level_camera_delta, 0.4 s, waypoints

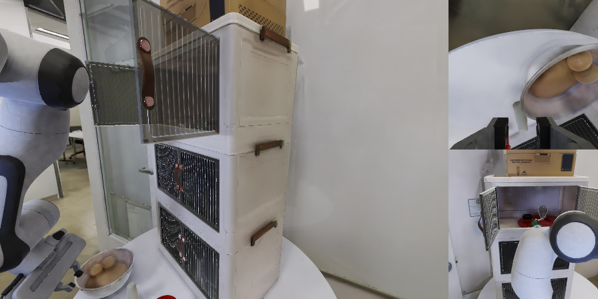R -449 503 450, 57 79 21, -10 -18 98, 27. Camera 629, 0 20 98, 100 -1 0

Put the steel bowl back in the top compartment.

R495512503498501499503
